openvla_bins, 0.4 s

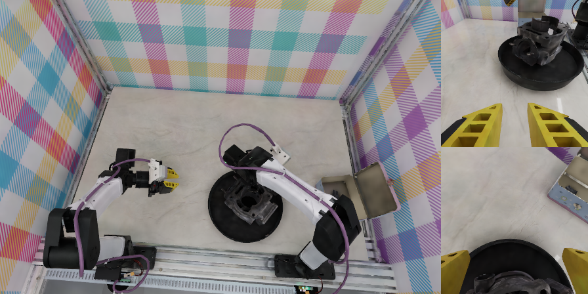R 177 84 895, 51 2 86, 67 61 -42, 92. L -157 117 923, 92 8 37, 12 87 -48, 24. Camera 1000, 1 -48 -88

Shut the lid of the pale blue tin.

158 111 138 128 136 144 255 128 128 128 128 128 128 66
